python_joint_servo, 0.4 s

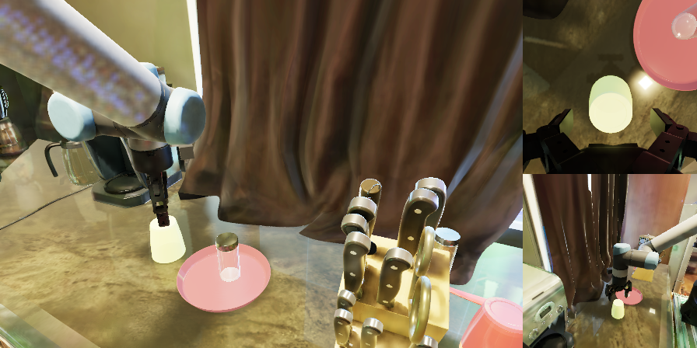R joints -172 -88 126 -128 -90 51, 400 194 109, 1 0 -100, -67 -74 0, 85. Camera 26 -289 460, 77 48 -42, 51 -86 -3
arm.servo_j([-2.994, -1.543, 2.197, -2.230, -1.575, 0.883])
arm.gripper.move(0.085)

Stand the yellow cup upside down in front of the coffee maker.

arm.servo_j([-2.994, -1.521, 2.214, -2.268, -1.575, 0.883])
